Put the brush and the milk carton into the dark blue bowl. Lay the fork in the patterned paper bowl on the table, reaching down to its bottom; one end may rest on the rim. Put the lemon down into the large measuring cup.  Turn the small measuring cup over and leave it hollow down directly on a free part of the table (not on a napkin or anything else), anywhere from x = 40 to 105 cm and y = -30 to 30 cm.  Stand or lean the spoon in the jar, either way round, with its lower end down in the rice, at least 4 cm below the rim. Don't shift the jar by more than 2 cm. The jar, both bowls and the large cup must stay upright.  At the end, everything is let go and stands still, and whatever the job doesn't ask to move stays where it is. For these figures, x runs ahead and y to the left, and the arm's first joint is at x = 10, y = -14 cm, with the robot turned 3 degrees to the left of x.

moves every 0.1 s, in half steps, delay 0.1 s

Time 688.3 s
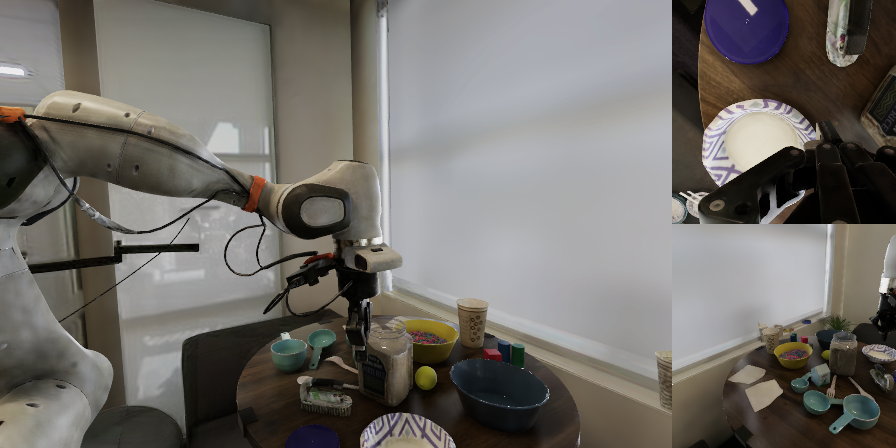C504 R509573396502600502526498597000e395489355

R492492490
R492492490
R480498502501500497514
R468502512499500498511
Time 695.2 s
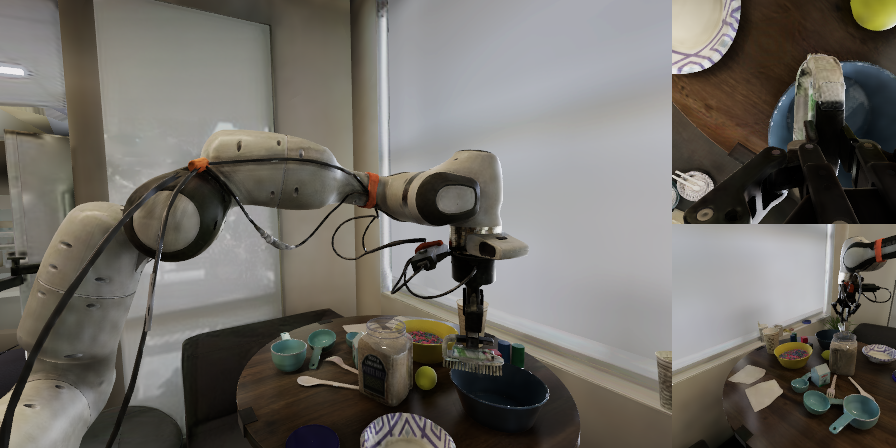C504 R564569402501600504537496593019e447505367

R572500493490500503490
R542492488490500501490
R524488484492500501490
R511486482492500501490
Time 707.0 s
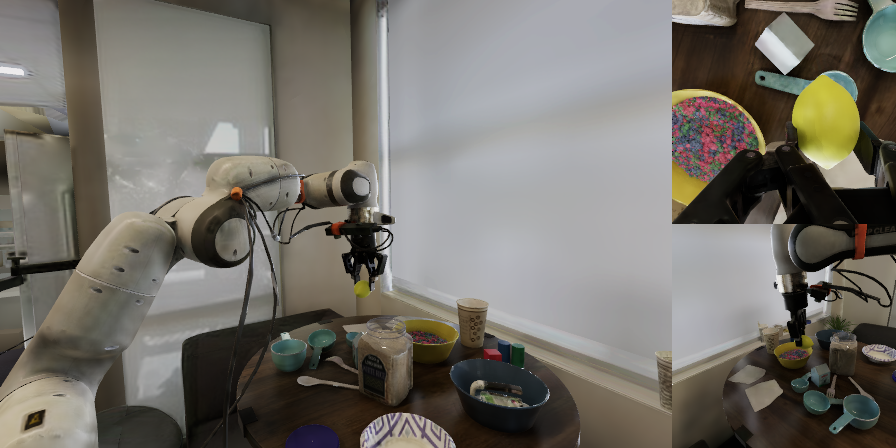C504 R515560477502600493421506561045e438509392

R294604384496498508490
R285654364491498511490
R289680357487498513490
R291686352487500513490
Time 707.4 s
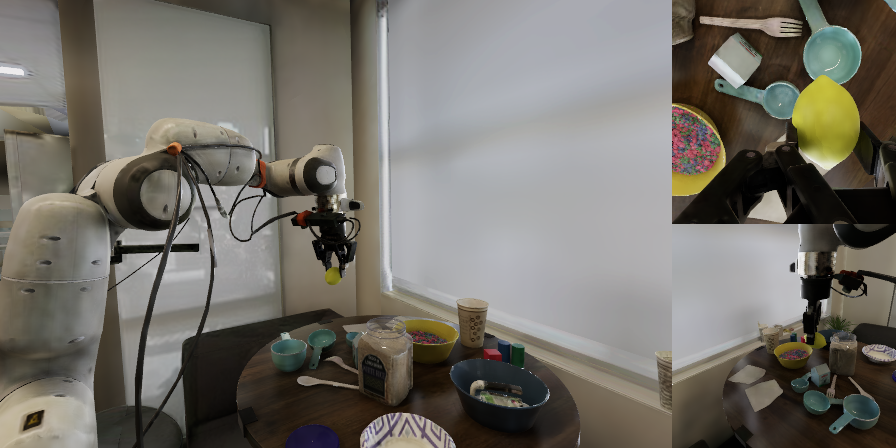C504 R495554476505600505420501560045e419494377

R320670357485500511490
R353644371487500506490
R412590411494500500490
R454534450
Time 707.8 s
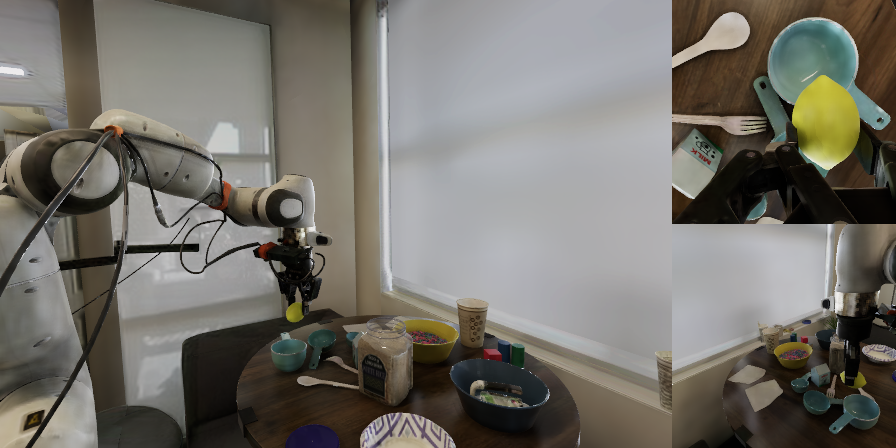C504 R471575461498600500420498560045e403489365

R479504475
R490494489
R494494494
R494498496
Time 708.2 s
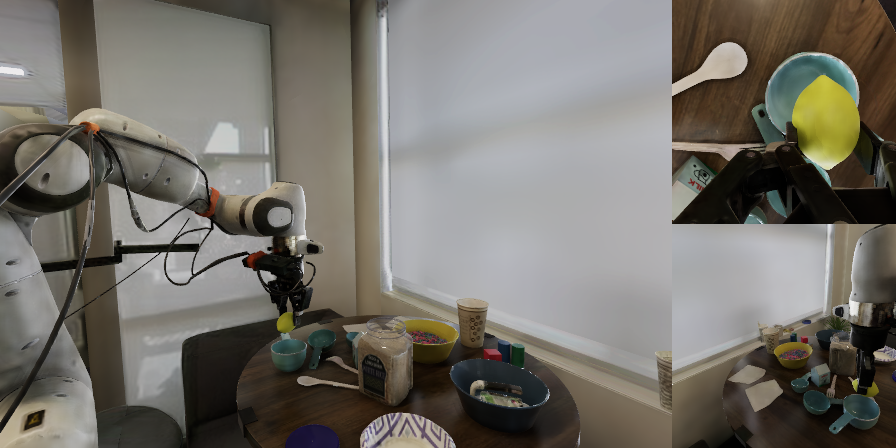C504 R467577457499600501420499561045e398489361

hold
hold
hold
R504500499
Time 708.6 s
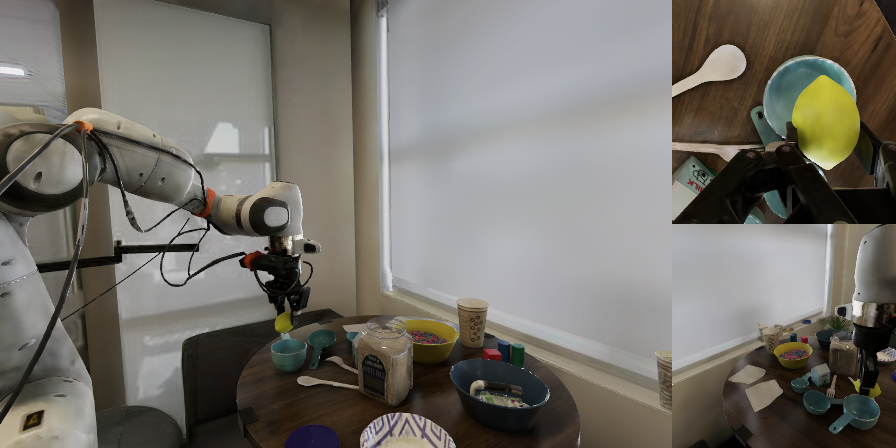C504 R466577456500600501420500560045e397489360

R504500501
hold
hold
hold
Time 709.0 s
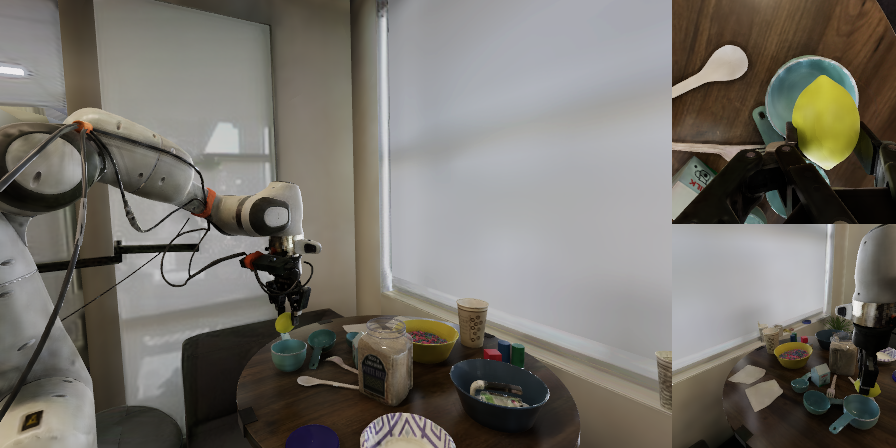C504 R467577456500600501420500560045e397489360

R503518501
R503538503
R501568504
R501590504
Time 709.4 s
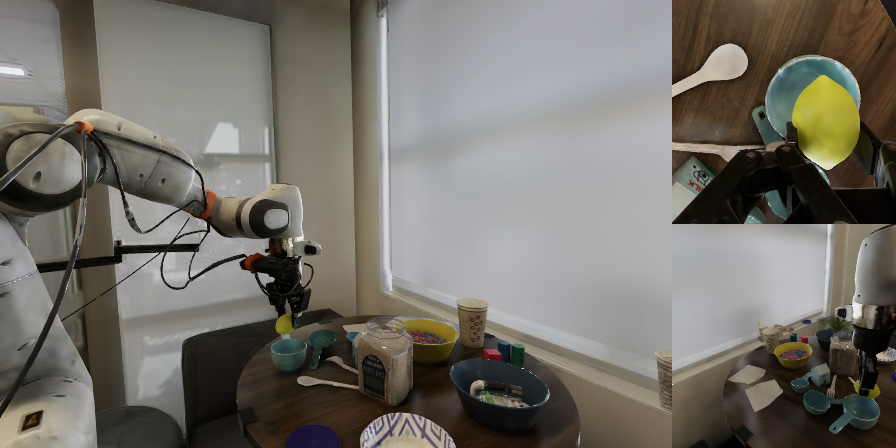C504 R467579456501600501420500560045e397489360

R501590504
R503580501
R503564501
R505554503
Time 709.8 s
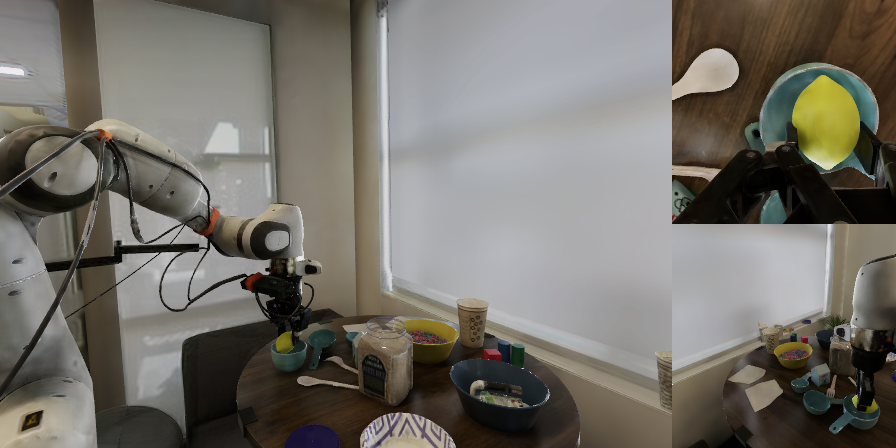C504 R467591456500600501420499560045e399489362

R505536503
R505522503
R504512501
R504506501
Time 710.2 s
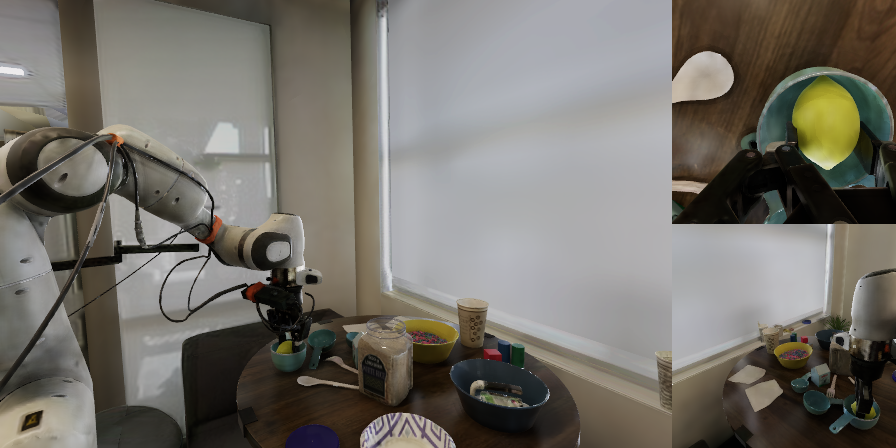C504 R467596456499600502420499560045e401489364

R504506501497500499514
R503504501497500499506
R503504501497502499506
hold
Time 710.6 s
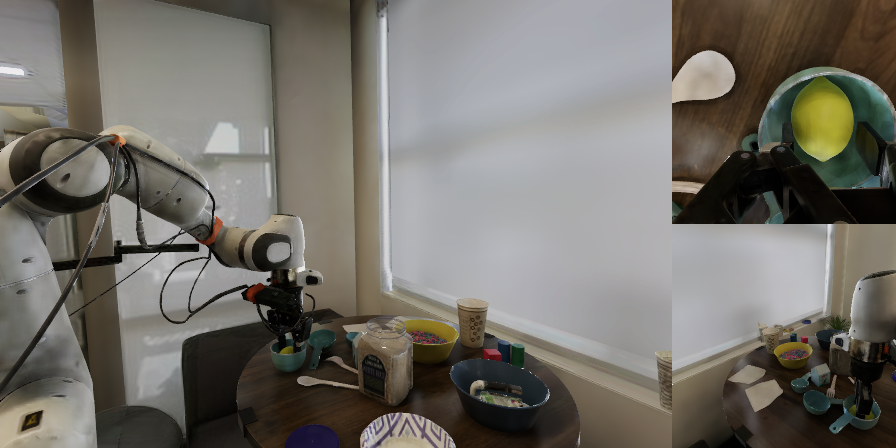C504 R467597456500600501419499559050e401489364

R501480502
R501460504
R509442503500506500500
R516432497500512500500
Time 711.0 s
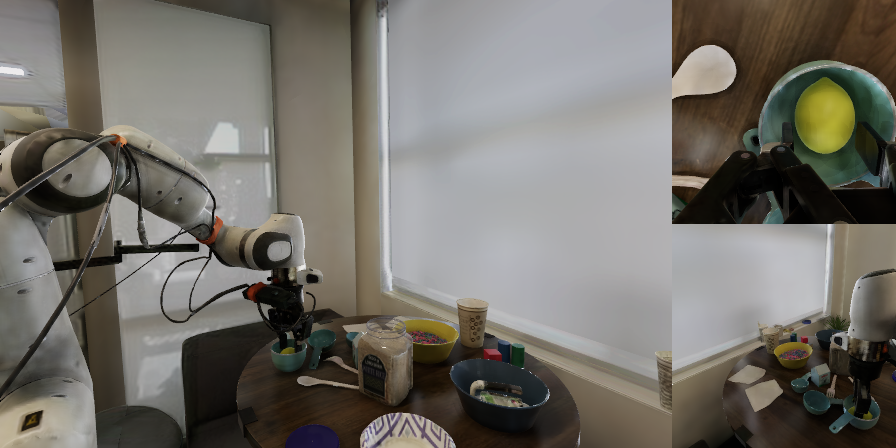C504 R468595457501600501420500560050e402489364

R542422493501528497506
R566414489503542497506
R597414487504554494511
R616418489504562494506
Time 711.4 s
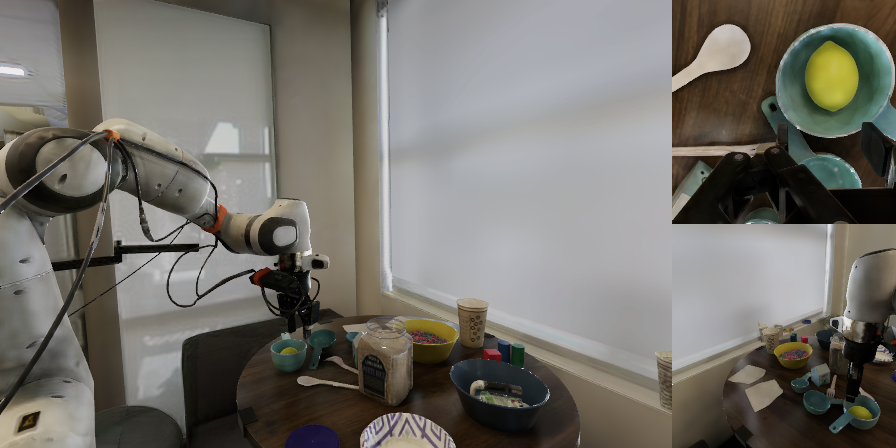C504 R475585459504600504429500570057e402489364

R626444492504566494510
R630470499504568494505
R625500503503566495510
R625516508503564495505
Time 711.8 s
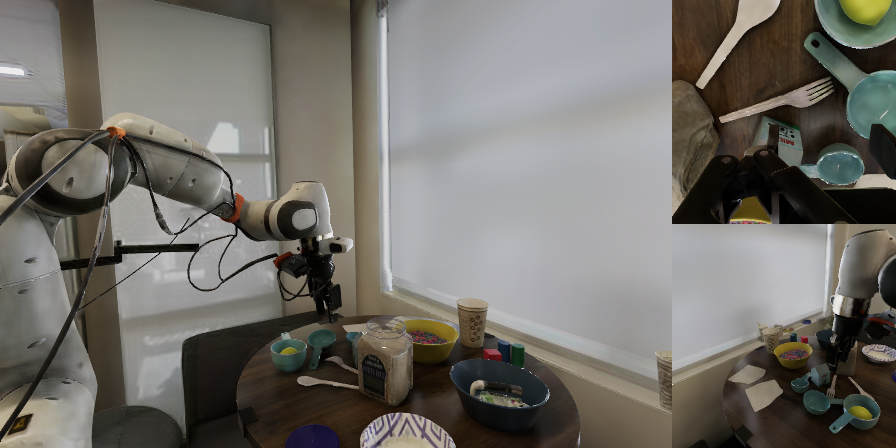C504 R494576457512599506456500590069e406490366

R607524513503554495507
R591524514503544495500
R558516510501528497500
R532506508502516499500
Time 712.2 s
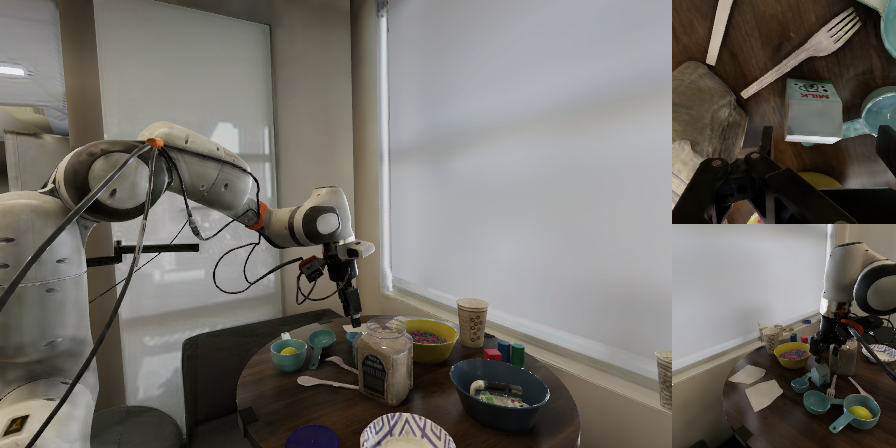C504 R510580458517598503481501598077e416492371

R514498504500508500500
R506494500
R504494499
R501496497
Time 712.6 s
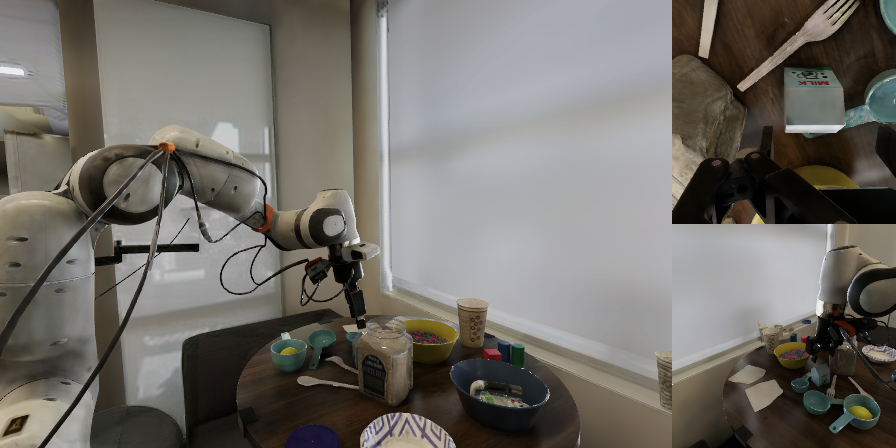C504 R512581459518598503485500599076e419493372

R501498497
hold
hold
R496500499
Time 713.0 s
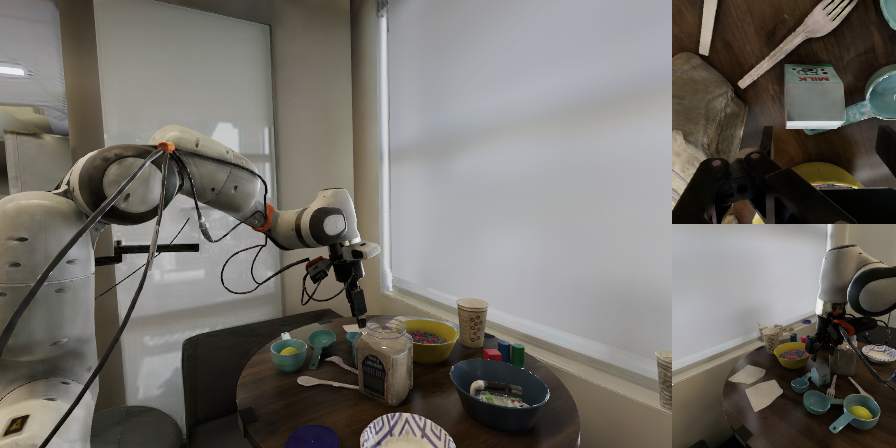C504 R513580459518598503486500599076e419493372

R496500499
R497500497
R499498498
R499500498
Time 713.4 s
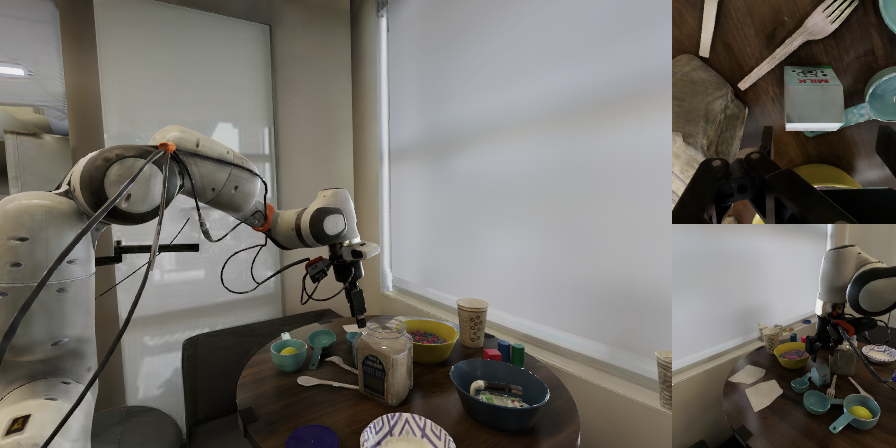C504 R512580459518598502486500599076e419493372

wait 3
R504518501502502499500
R507536502502506499500
R511556503
R514568504
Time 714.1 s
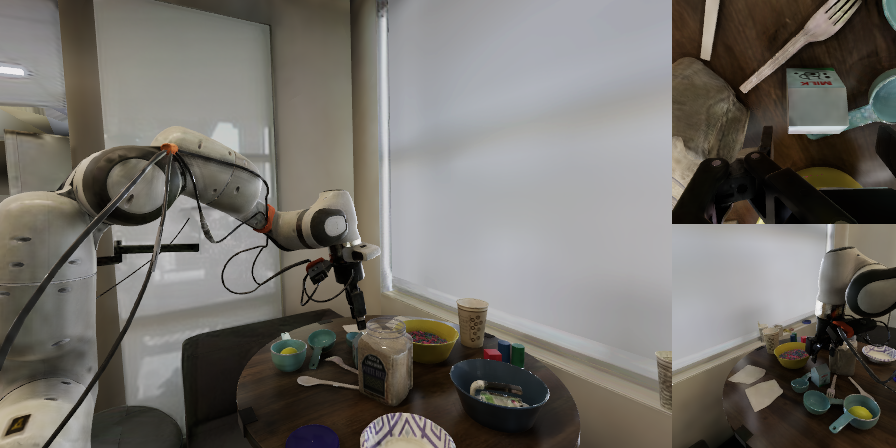C504 R513582458517599501488501599076e420493373

R515570506
R512568504
R512558504
R509550503
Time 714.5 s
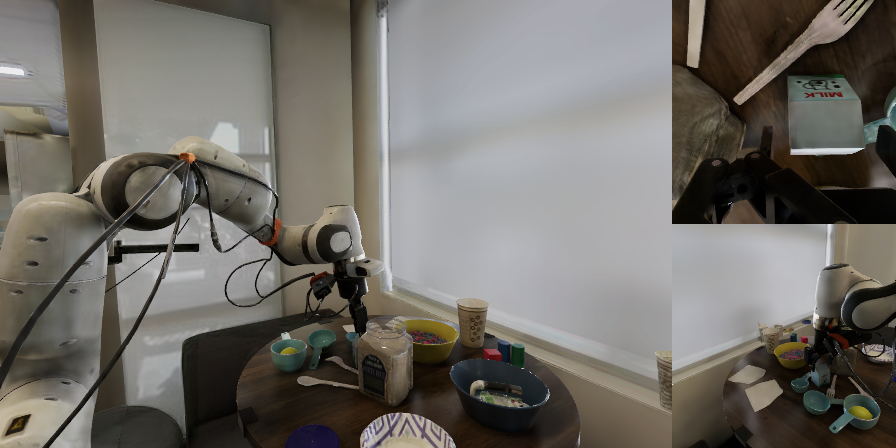C504 R515592459516599500489502599076e424495375

R507532502
R503518503
R501506502
hold
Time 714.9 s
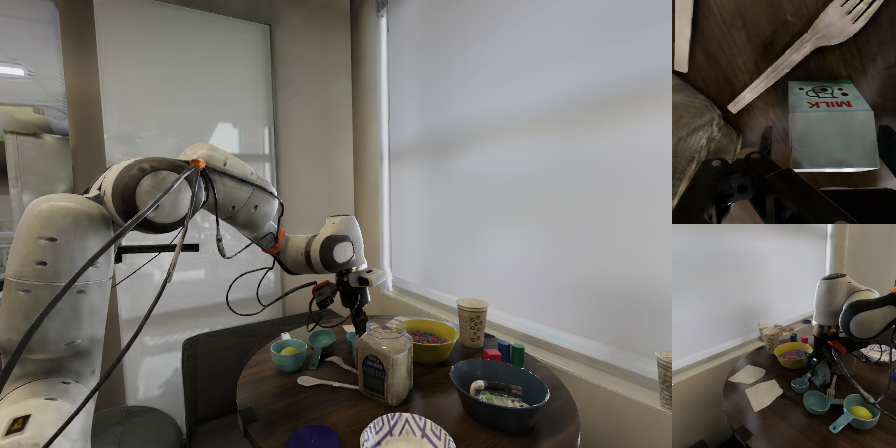C504 R516597459516599500489502599076e426496376

R501502502505500496460
R501502502505500496460
R499502498503500497460
R497500497501500497460
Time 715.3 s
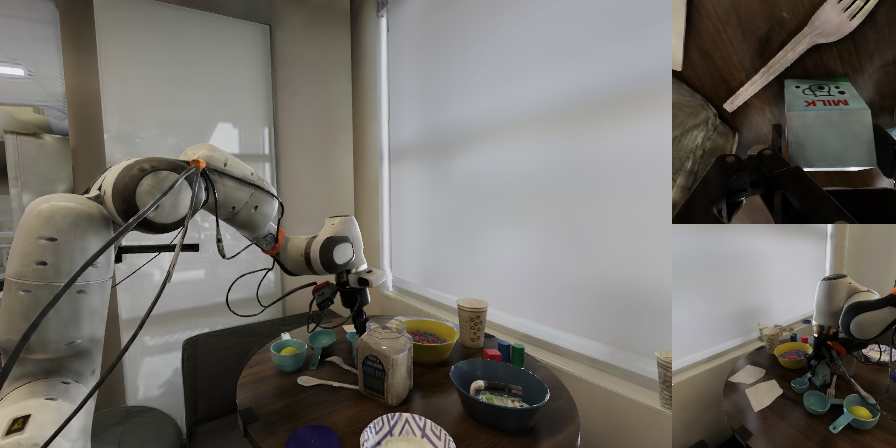C504 R516598460517599501489500599060e426496376

R496498495500500500460
R496498495500500500460
R496498495500500500460
R497498497500500500460
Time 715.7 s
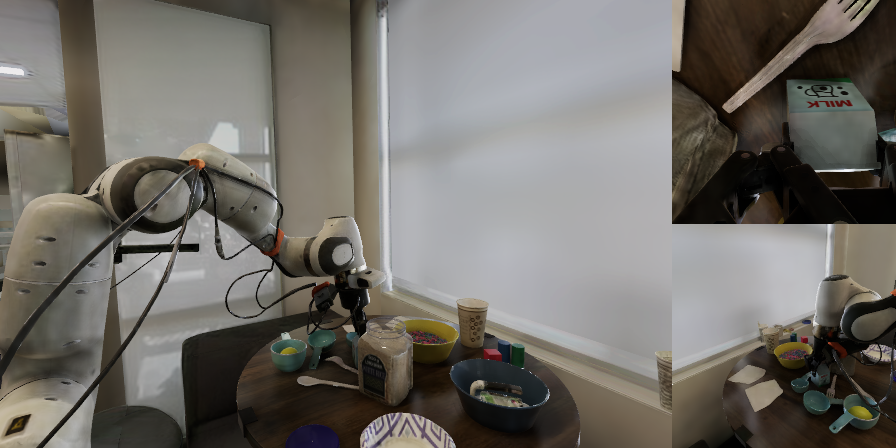C504 R516598459517598502489500599050e426496376

hold
hold
hold
hold
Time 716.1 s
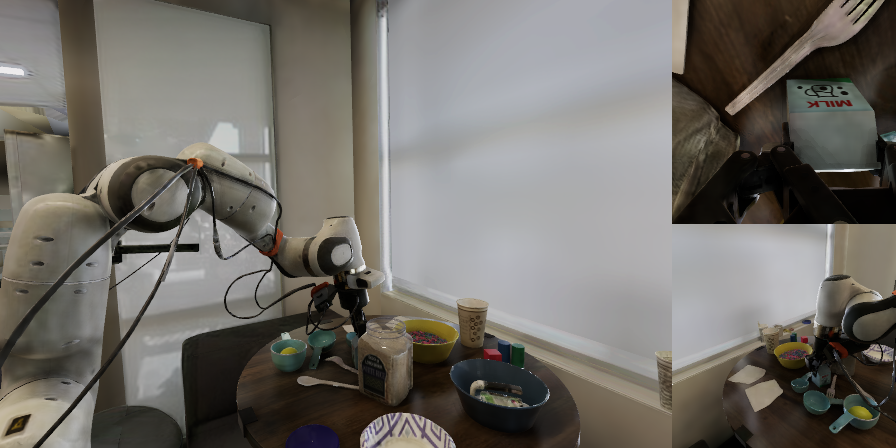C504 R515598459518598502489500599050e425495376

hold
R501478502
R501456502
R501436502
R500420500
R502416499
R505416503
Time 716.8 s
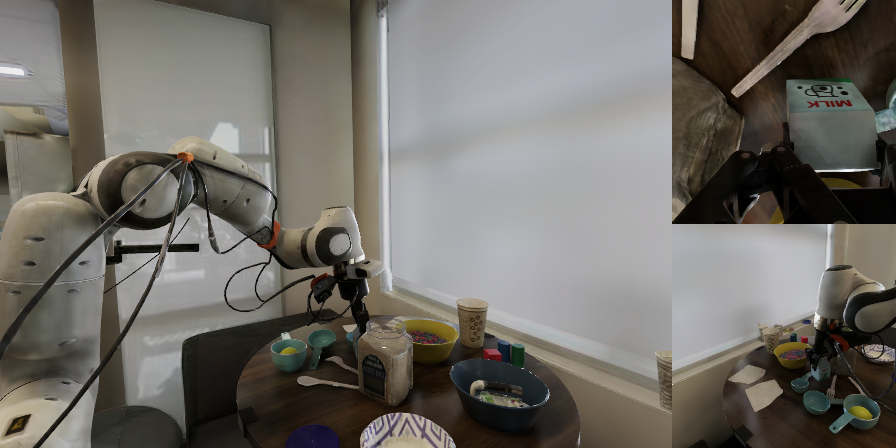C504 R517588458520598502490500599050e422494374

R519420506500492506490
R532424508499484509490
R570428509499470509490
R602430511499460509490
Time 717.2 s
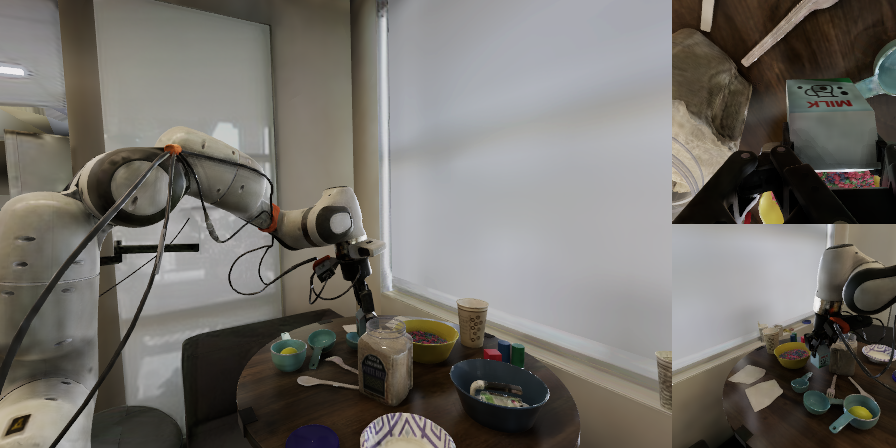C504 R519577458521598502487501599050e422494373

R633436515499452509490
R654442521499448511490
R663452516500444513490
R667458508502442512490
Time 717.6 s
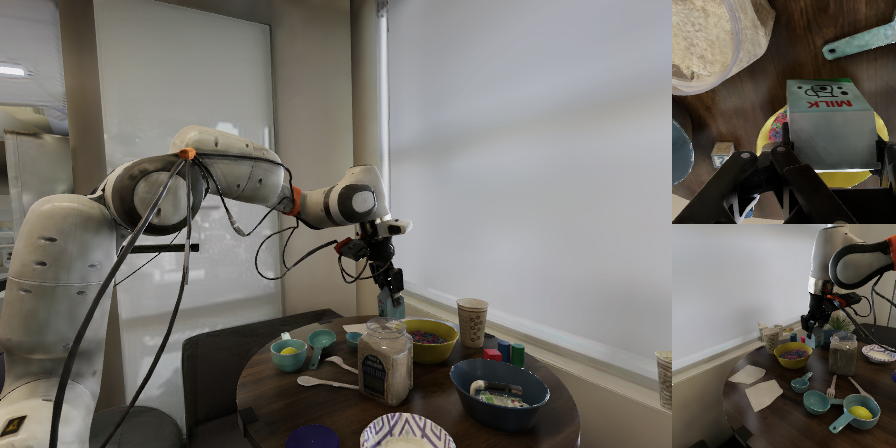C504 R539564456521598505463503593050e432499376

R664476480502436512490
R658490457503432510490
R636512426503430510490
R616526405505432509490
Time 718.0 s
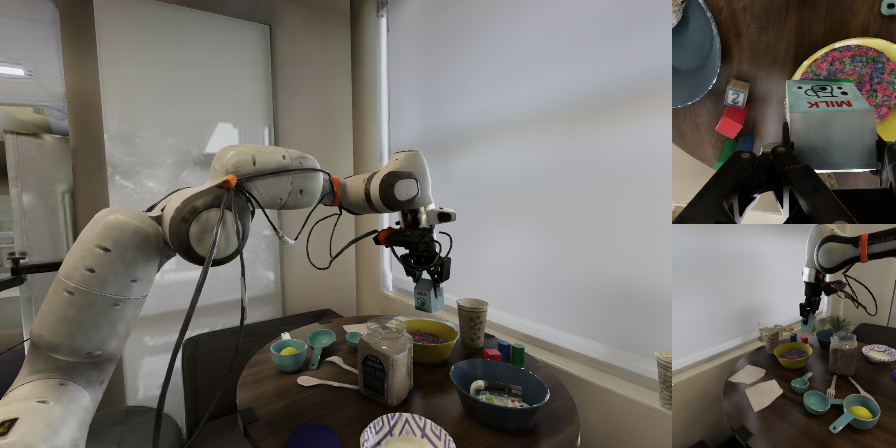C504 R559560450518598508441505580050e446508379

R590542389505434509490
R570548380507438508490
R550550383507442508490
R539550388507446508490
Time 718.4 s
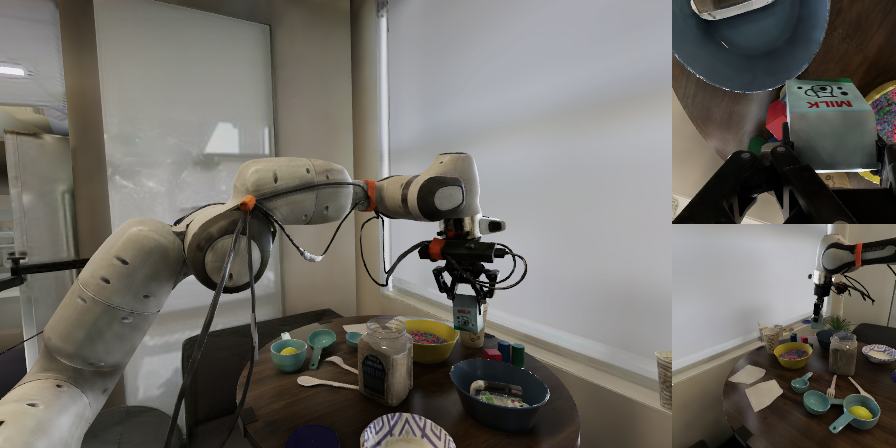C504 R574565430513599510420505559050e456515375

R526544412507454508490
R516540434507462508490
R505528469509474508490
R498518494508482506490
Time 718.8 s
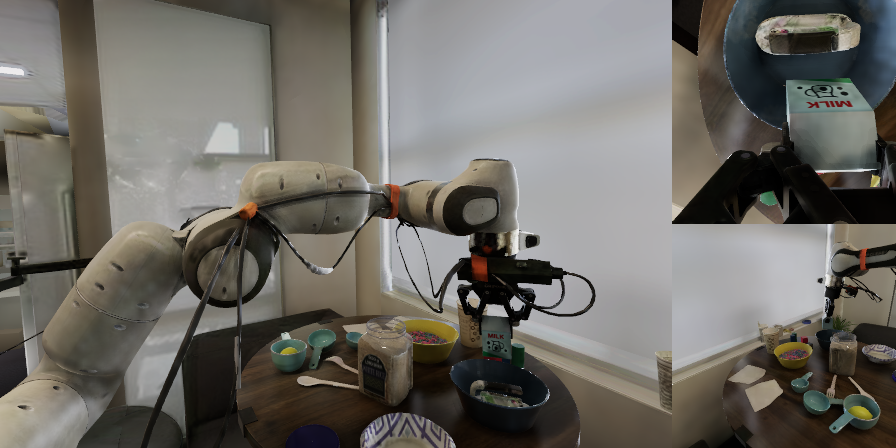C504 R580571413510599512410504543050e459517369

R493510511508488506490
R492506513508490506490
R493506511508492506490
R494508508506492506490
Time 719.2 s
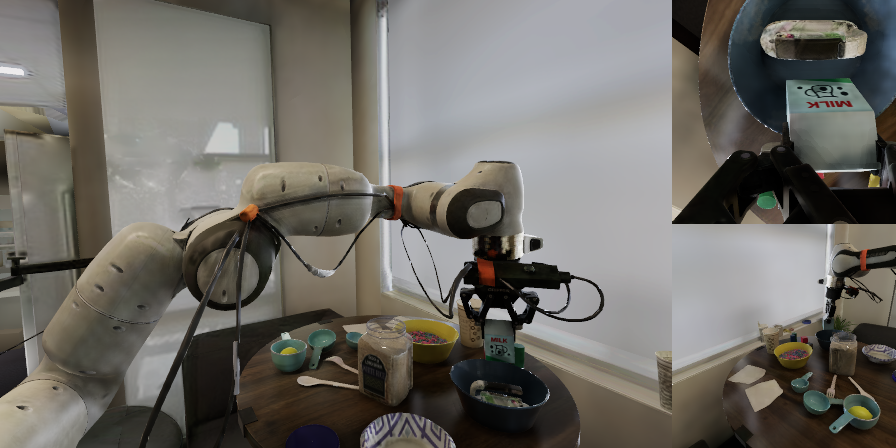C504 R580572413509599513408503540050e460517368

R497508503506494504490
R501506502505496503490
hold
hold
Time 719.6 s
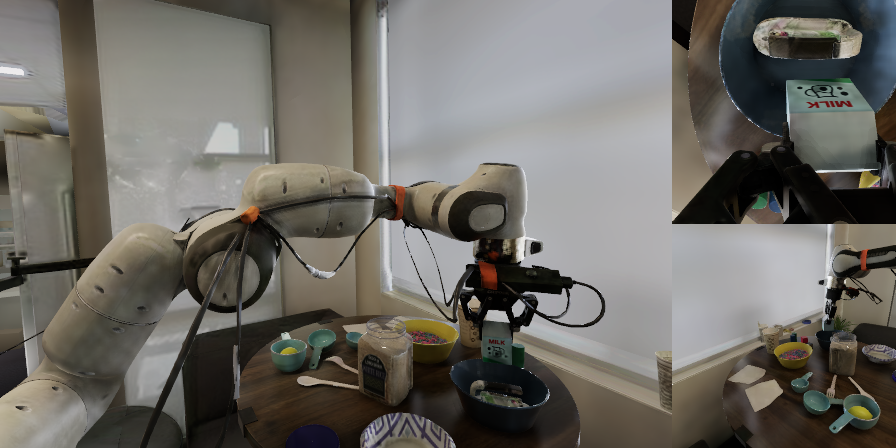C504 R579573413506599516407500537050e460517367

R503496503
R501496504
hold
hold
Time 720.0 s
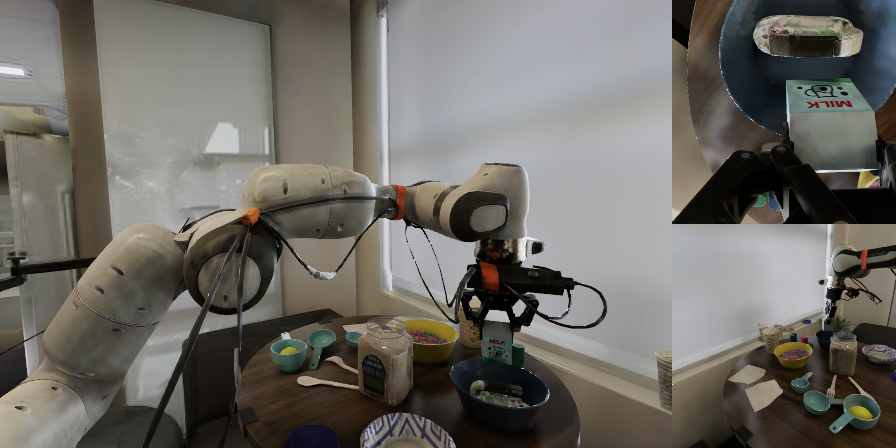C504 R579572414506598517407500536050e461518367

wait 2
R501522502
R503542501
R503574503
R506598504
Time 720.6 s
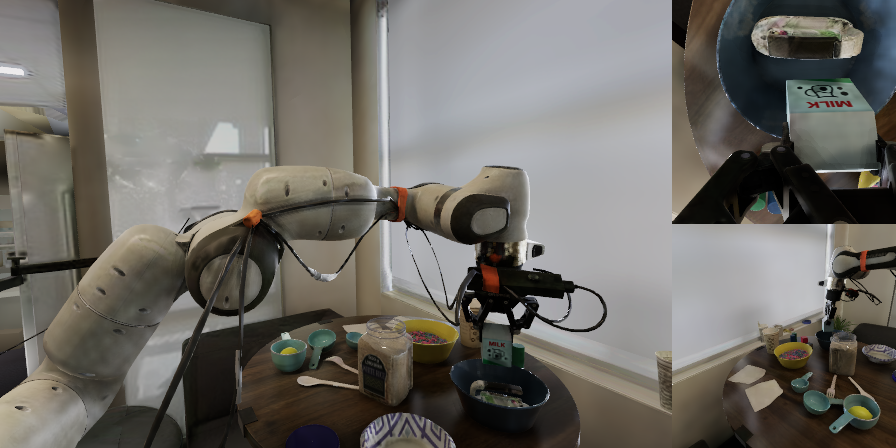C504 R579575414505598517407499536050e461518367

R506598504
R503588501
R501568496
R501554491
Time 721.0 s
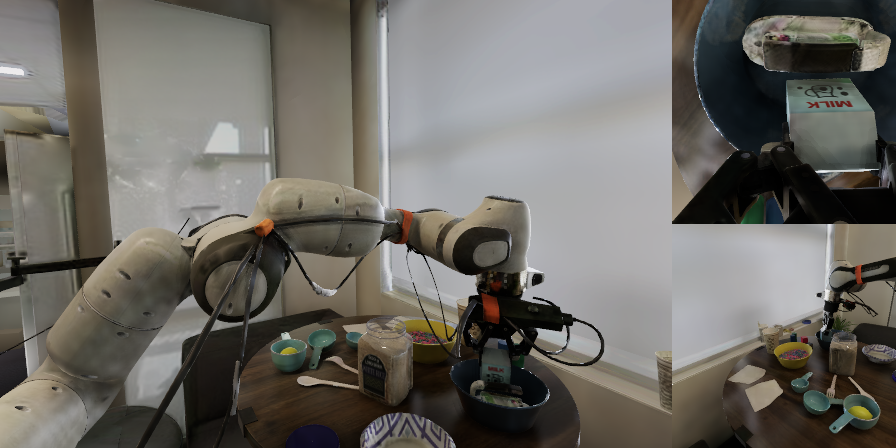C504 R579589416504598517407498536050e462520367

R501532489
R501518489
R501508489
R501502489
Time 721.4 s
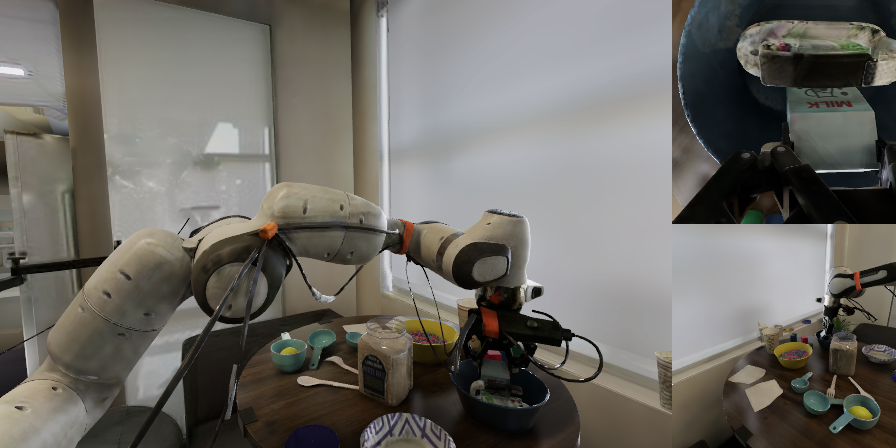C504 R579594416504598517407497537050e463520367

R501502489498500494530
R501502489498500494530
R497502490499500496530
R493500492497500499523
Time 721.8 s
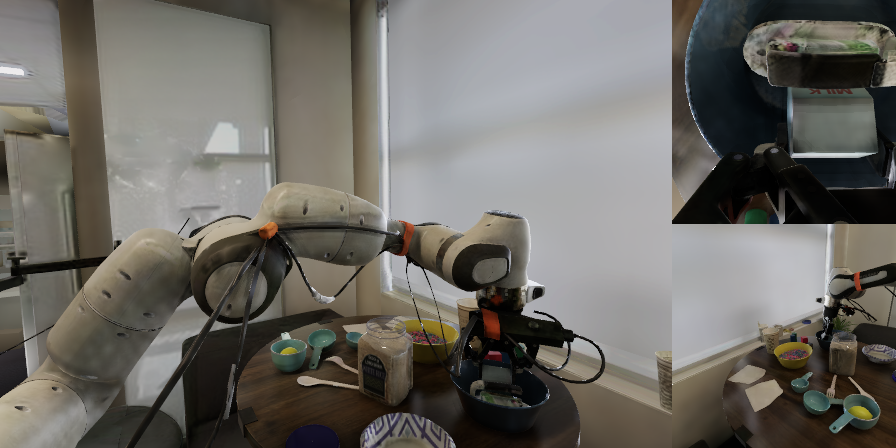C504 R580595415506598517407499537062e463520367

R490478495498500501514
R493454498498500501505
R494428500
R490408501
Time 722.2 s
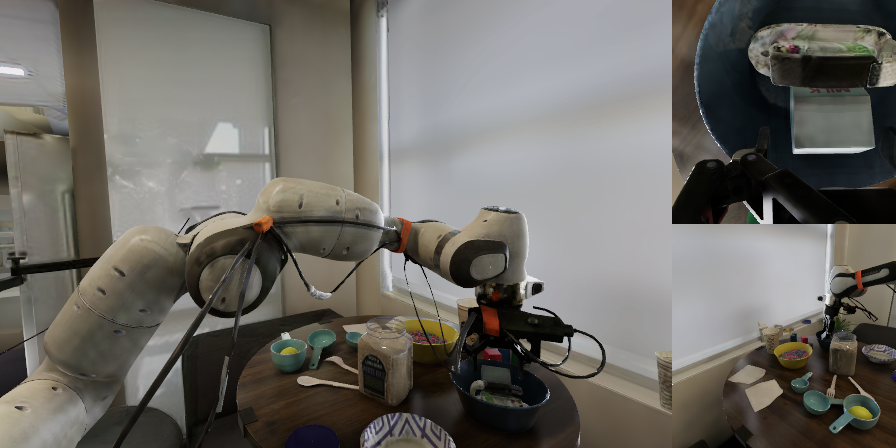C504 R580591415508598517407501537080e461518366

R482400508
R475400514497496505500
R447402532494484508500
R422406544490472509500
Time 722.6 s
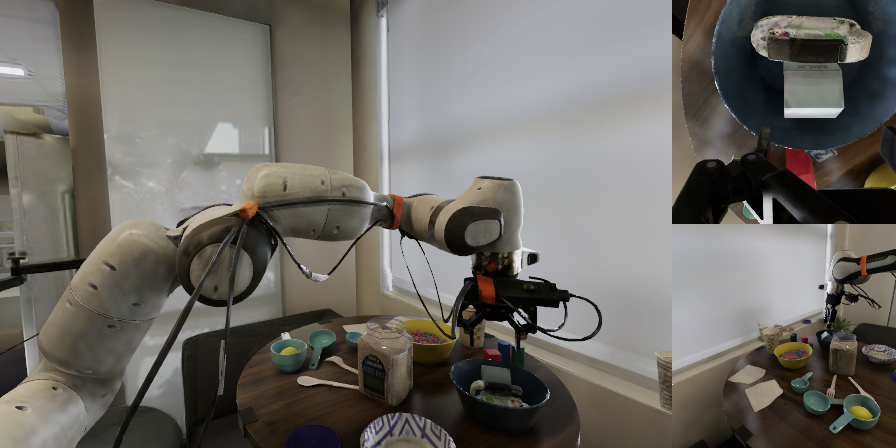C504 R578576415508598516406502535080e458515367

R399406558488462508500
R386406563485456507500
R374412560483452506493
R369420556480450504493
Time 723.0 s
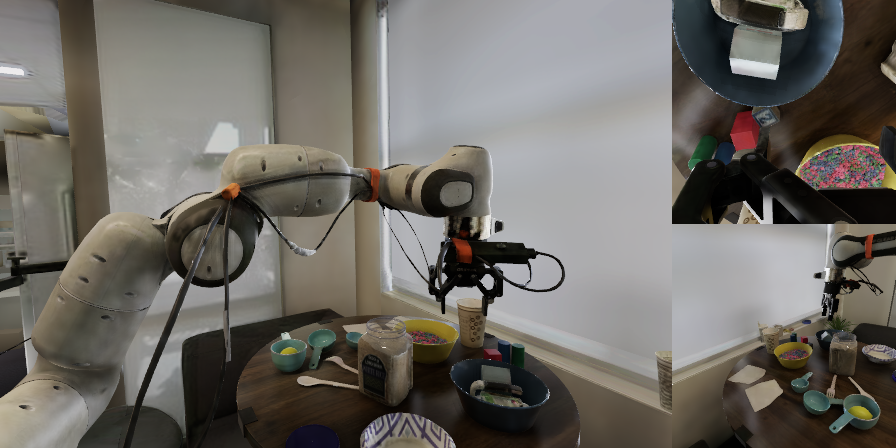C504 R564562424503599514401501517079e452510370

R359444552478448503493
R356464554477446501500
R351496553477446499500
R350520551476446497500
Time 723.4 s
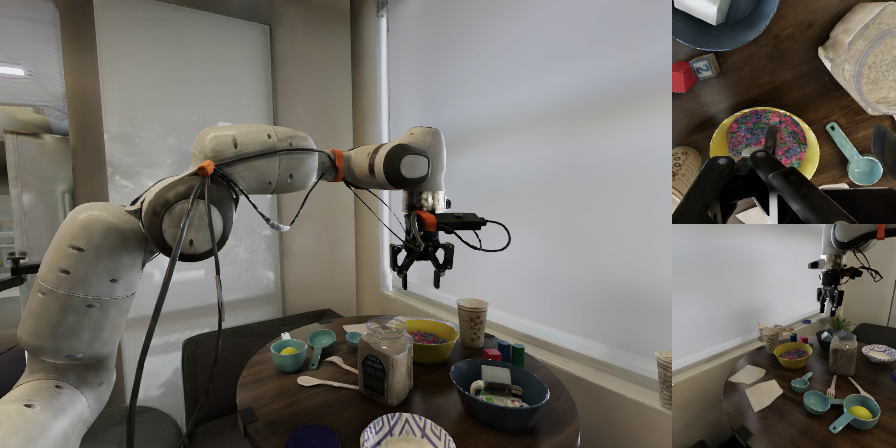C504 R543552436499600508401500490071e442503372

R355548545475448495496
R365568544478450490500
R375582543479452488494
R382590543481452487500
